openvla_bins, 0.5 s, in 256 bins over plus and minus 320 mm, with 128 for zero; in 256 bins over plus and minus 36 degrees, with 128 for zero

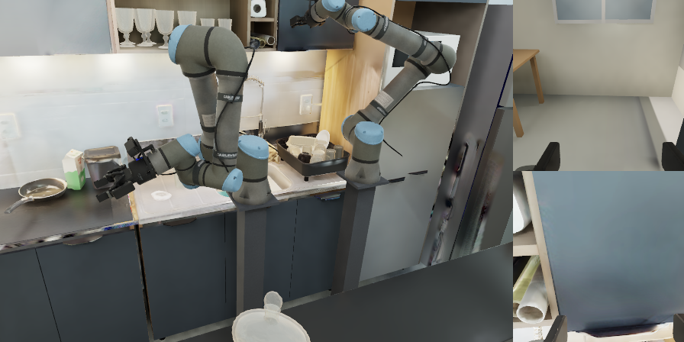R 205 -662 1687, -29 -7 95, 95 -10 28, 88. L -465 61 1071, -86 45 -24, -42 -39 82, 87. Camera 888, 3 -91 -42

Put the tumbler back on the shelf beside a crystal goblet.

128 128 128 128 128 128 255 102 114 182 127 191 156 254
